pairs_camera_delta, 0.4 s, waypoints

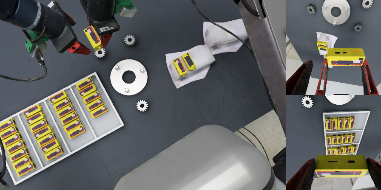R -119 -154 639, -22 44 87, 49 82 -29, 60. L -150 -143 610, 40 7 91, -49 -82 28, 86. Camera 919, 0 -18 -98

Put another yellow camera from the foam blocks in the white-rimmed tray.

R: position x=+0 y=+0 z=+0 grip=-13 | L: position x=+15 y=+1 z=+30 rotation rx=-0.1 ry=-0.9 rz=-0.4 grip=+1
